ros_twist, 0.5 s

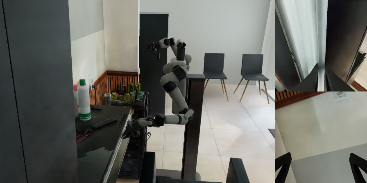R 278 -248 519, 93 1 -36, 10 96 28, 89. L 319 535 130, 73 18 -66, -67 0 -74, 11. Camera 54 1790 891, 13 -93 -34, -99 -14 0

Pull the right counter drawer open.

right_twist: {linear: {x: 0.000, y: 0.000, z: 0.000}, angular: {x: 0.00, y: 0.00, z: 0.00}}
right_gripper: {position: 0.089}
left_twist: {linear: {x: -0.094, y: 0.001, z: 0.000}, angular: {x: 0.00, y: 0.00, z: 0.00}}
left_gripper: {position: 0.002}
